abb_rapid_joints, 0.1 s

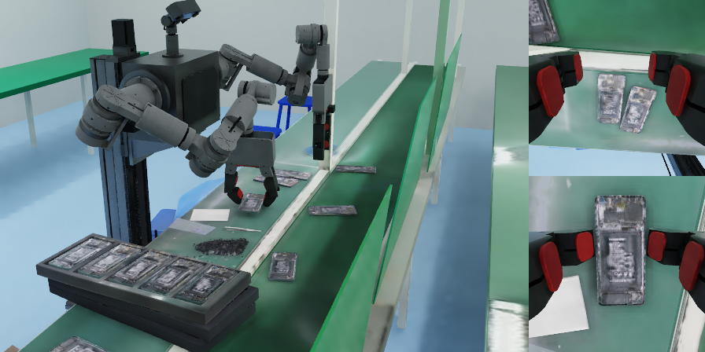R joints -37 115 -166 77 -128 90 -8, 224 111 19, -6 32 -95, 99 15 -1, 54. L joints -148 -61 126 -112 -71 133 -66, 387 442 120, 2 1 -100, 3 -100 -1, 106. Camera 943 -1739 836, -32 88 -34, 94 34 0
T_ROB_R: MoveAbsJ [-36.5,115.5,-165.9,76.7,-127.7,89.7,-7.7], vmax, fine, tool0;
T_ROB_R: g_MoveTo 54.3;
T_ROB_L: MoveAbsJ [-148.5,-60.6,126.0,-112.4,-71.4,132.5,-66.4], vmax, fine, tool0;
T_ROB_L: g_MoveTo 106.0;

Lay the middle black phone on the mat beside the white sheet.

T_ROB_R: MoveAbsJ [-37.8,115.4,-165.9,77.5,-129.1,90.0,-7.6], vmax, fine, tool0;
T_ROB_R: g_MoveTo 43.5;
